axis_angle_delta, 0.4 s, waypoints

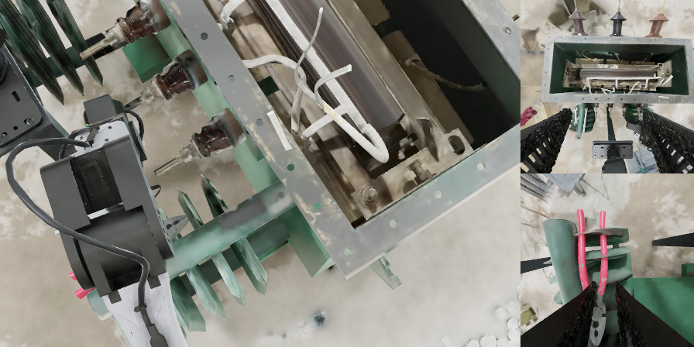R 35 60 637, -27 -24 -93, 18 94 -29, 28. L 278 331 1156, 46 -2 -89, 0 -100 2, 94. Camera 120 -176 1862, 10 16 -98, 84 -53 0

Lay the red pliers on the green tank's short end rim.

right position: -0.8 -1.1 -3.7; rotation: -1.00 0.02 0.05 0.5; gripper: 2.9
left position: 0.0 0.0 0.0
